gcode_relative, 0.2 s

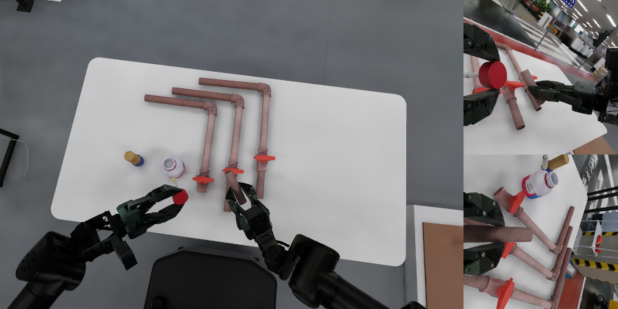R 437 -45 111, 67 47 -57, 57 -82 0, 25. L 386 105 172, 55 -75 -37, -69 -16 -71, 42. Camera 358 -42 964, 20 3 -98, 14 -99 0

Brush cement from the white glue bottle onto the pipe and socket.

T1 G91 G1 X0.0 Y0.0 Z0.0 A0.0 B0.0 C0.0 S0.0
T2 G91 G1 X11.4 Y6.1 Z10.4 A-5.1 B3.0 C6.1 S0.0
